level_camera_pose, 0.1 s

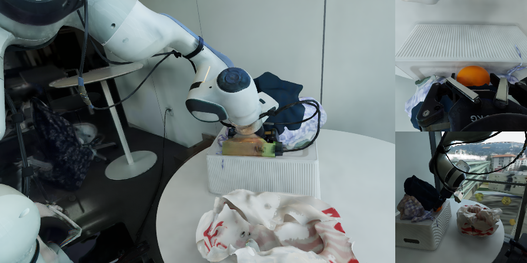R 129 394 688, 21 82 53, -93 0 36, 88. Camera 571, -7 40 91, 99 17 0
R532599422521582553407500536088

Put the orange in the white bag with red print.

R532598423521582553407500538048
